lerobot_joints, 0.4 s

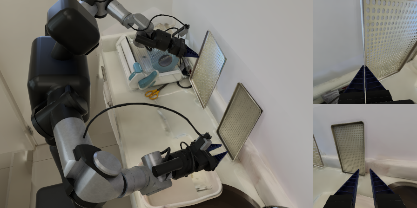R joints -38 -93 65 -111 -114 -33 -114, 521 -340 158, 96 25 -12, 25 -97 -4, 33. L joints 82 143 85 -108 17 32 -5, 604 159 233, 89 -31 -35, -33 -94 0, 5. Camera 122 -888 997, 18 70 -69, 97 -26 0
{"right_j1.pos": -37.8, "right_j2.pos": -93.5, "right_j3.pos": 65.1, "right_j4.pos": -110.8, "right_j5.pos": -113.6, "right_j6.pos": -33.1, "right_j7.pos": -114.0, "right_grip.pos": 32, "left_j1.pos": 82.2, "left_j2.pos": 143.4, "left_j3.pos": 84.8, "left_j4.pos": -108.2, "left_j5.pos": 17.0, "left_j6.pos": 31.6, "left_j7.pos": -4.7, "left_grip.pos": 4}

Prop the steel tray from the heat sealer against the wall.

{"right_j1.pos": -37.8, "right_j2.pos": -93.5, "right_j3.pos": 65.1, "right_j4.pos": -110.8, "right_j5.pos": -113.6, "right_j6.pos": -33.1, "right_j7.pos": -114.0, "right_grip.pos": 32, "left_j1.pos": 90.5, "left_j2.pos": 147.7, "left_j3.pos": 89.6, "left_j4.pos": -107.8, "left_j5.pos": 4.8, "left_j6.pos": 37.4, "left_j7.pos": -12.9, "left_grip.pos": 0}
